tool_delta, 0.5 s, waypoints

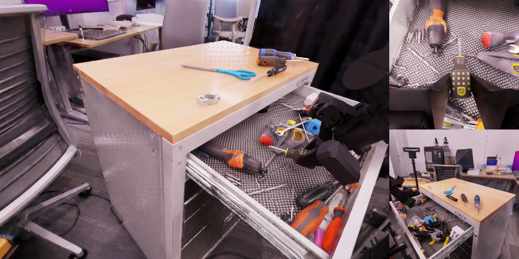R 239 265 306, -44 85 28, 54 0 84, 25. Camera 200, 3 57 82, 100 -6 0

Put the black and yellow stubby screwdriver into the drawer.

R488500521500500501475
